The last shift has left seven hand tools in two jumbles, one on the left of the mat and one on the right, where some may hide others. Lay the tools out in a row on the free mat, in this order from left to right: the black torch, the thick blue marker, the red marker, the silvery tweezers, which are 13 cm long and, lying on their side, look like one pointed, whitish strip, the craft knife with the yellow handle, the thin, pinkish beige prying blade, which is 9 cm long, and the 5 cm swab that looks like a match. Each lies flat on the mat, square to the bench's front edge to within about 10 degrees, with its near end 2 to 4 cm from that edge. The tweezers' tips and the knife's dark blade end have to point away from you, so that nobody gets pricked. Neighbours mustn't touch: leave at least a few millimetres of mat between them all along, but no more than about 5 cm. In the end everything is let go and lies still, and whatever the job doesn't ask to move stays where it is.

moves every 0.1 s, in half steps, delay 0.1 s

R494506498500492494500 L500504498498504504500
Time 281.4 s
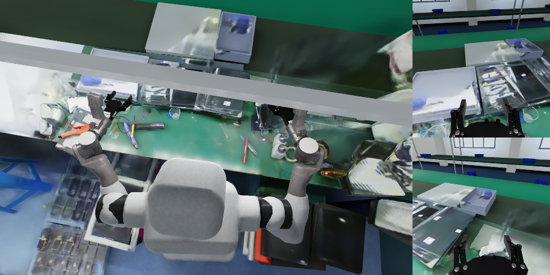C572 R578722364479528594598500522071e581739229 L410723372530529591595500469071e413748246

R488510497499486488500 L502508498496510508500
R484520495499478482500 L500516496495516514500
R476526493499472478500 L500520494493518516500
R478532493497470474495 L500522494493520518500
R476530493499470474495 L502522494493522520500
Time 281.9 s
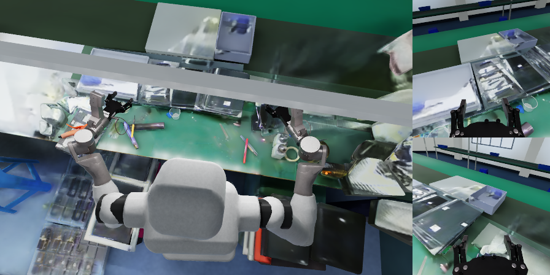C572 R574724363468530590593489536071e587734228 L410725371536534587591506460071e405746246

R478528493499470474494 L500524492491522521500
R475530491497470476500 L500524492491522521500
R478528493499470474500 L500524494491522523494
R476528493499468474500 L500524494491522523494
R476526493499468476495 L500522494493522520495
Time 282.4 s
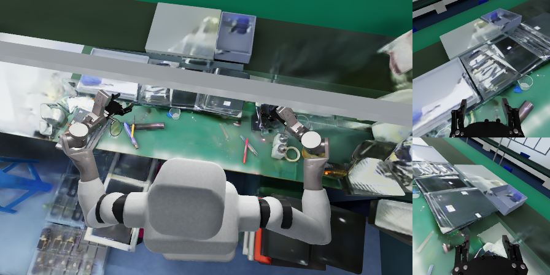C572 R567731361451541577571468562064e599724231 L411731369546548574577520439067e389737247

R478524493499470476495 L498520494493522520500e436446504
R480524493499470474494 L498522494491522521500e432438504
R479524491501470474500 L495526490491522523500
R479524489501470474500 L499526490491522521500
R479524489499468474500 L498522492493522520500e451438513
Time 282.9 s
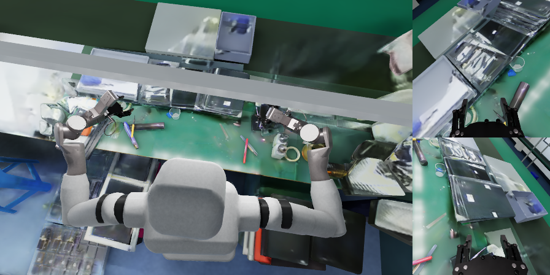C572 R560738359442553562543456579057e608715238 L411737367550561561559528424064e376725249

R483522487499468474495 L498520492493522522500e449428513
R487522487501470474495 L493526488491522525500
R485522485501470476495 L497524488491522521494
R485522485499470476500 L497520490491522521494e465432522
R489520483501470476500 L495520490493522520495e465422524
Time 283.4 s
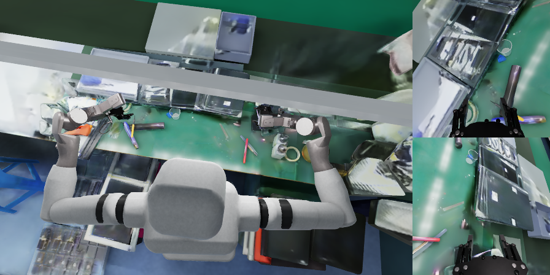C572 R555744354441567544508451587052e612708246 L412742364549574546536531412061e366712253

R489518483501468476500e510474532 L491522488493522522500
R491520480501468476495e510474532 L493522488491522523500
R495520478501470474495 L495518488493522520500e488454529
R493520474501470474494 L495516488493522520500e491462527
R489518475501468476500 L491518486493522522500
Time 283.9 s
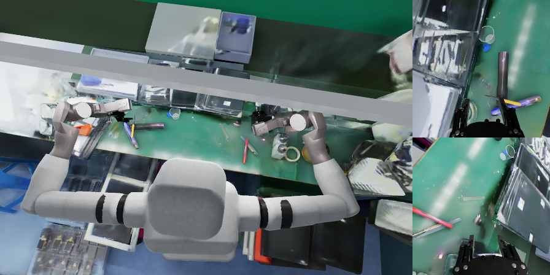C572 R553751348448581527472454584046e613704253 L411748360542585531512529405058e361698259

R490518472501468478500e505480524 L493516488493522520500
R492520470501468478500e507472520 L497514488493522518500
R502520466501468474495 L499514488495522518495e501490526
R500520466501468476495 L499516488495524518495e499476524
R494520466501470478495 L493518486493522520495
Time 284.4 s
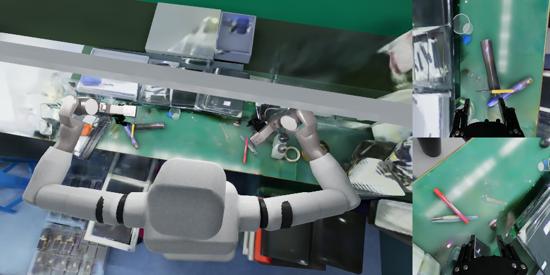C572 R552757340461591514440464571041e614701258 L409753356531593518487523404055e362697266

R494522464501468476500e505476520 L493516486493522520500
R496522464501468476500e507460524 L491514484493522520500
R502520468501468474500 L489516485493522520500
R502518468501468474494 L489514487493522520500
R498516470501470478494 L491514488493520520500
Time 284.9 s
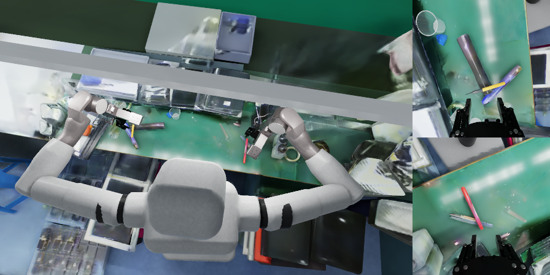C572 R552763330479598505416480551037e614696263 L408758352516598507464512407051e362689272

R499508482501482486500 L494506494497514514500
R501506486499486488500 L498504496499512510500
R501510484499484488500 L498506494498510508500
R499508486501484488500 L500506494496510508500
R499506488501486490500 L498504494496508506500
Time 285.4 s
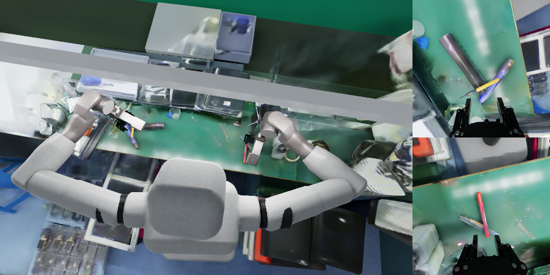C572 R552767325492600502407492536033e614691267 L407761349506600502453505412051e363683276

R497504490500490494500 L498502498498506504500
R497504490500490494500 L498504496498506506495
R499506490500490492500 L498506496498506508495
R499506490499488490500 L500506494498508506500
R500504494502492494500 L500502496498506504500
